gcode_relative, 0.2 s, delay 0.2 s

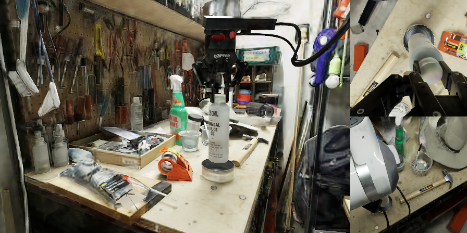R 472 -41 207, -1 2 -100, 84 54 0, 32. Camera 313 492 264, 46 -87 -18, -88 -47 -2

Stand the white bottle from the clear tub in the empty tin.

G91 G1 X0.0 Y0.5 Z0.2 A0.0 B0.1 C0.0 S0.0
